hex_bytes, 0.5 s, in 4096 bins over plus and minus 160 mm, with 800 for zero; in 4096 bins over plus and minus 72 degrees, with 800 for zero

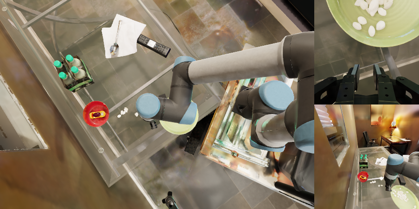R -27 915 106, 0 100 0, 31 0 -95, 22. Camera 975, 0 99 17, 100 0 0

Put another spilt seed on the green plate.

2D95ED8E58027FC6B7BD0
